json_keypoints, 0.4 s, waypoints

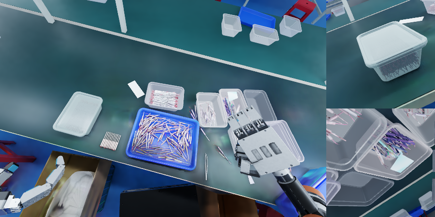R 443 -307 150, 40 -53 -74, -87 1 -48, 62, tips -100 -56 142, -115 -135 144, -87 -149 140, -60 -166 137. L 391 472 107, 94 -1 -35, -1 -100 1, 106, tips -104 46 145, -136 172 142, -105 187 141, -75 199 139. Camera 348 62 631, 41 -12 -90, -9 -99 10
{"right": {"points": [394.8, -243.1, 239.2, 479.4, -307.4, 169.9, 407.4, -306.5, 130.1], "thumb": [-99.5, -56.2, 141.6], "index": [-115.3, -134.7, 143.6], "middle": [-87.1, -149.4, 140.1], "ring": [-60.2, -165.6, 137.1]}, "left": {"points": [278.9, 474.2, 148.8, 390.4, 409.3, 107.1, 391.9, 535.5, 105.9], "thumb": [-103.8, 45.6, 144.6], "index": [-135.5, 172.2, 141.7], "middle": [-105.5, 186.7, 141.0], "ring": [-74.5, 198.9, 138.9]}}

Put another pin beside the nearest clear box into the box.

{"right": {"points": [336.3, -220.5, 278.9, 421.6, -241.2, 186.6, 345.4, -225.3, 151.9], "thumb": [-99.4, -56.1, 141.7], "index": [-115.0, -134.2, 143.5]}, "left": {"points": [278.8, 474.1, 148.6, 390.2, 407.9, 106.9, 391.9, 536.7, 105.7], "thumb": [-103.5, 46.0, 144.5], "index": [-135.3, 171.9, 141.8], "middle": [-105.1, 186.0, 141.1]}}
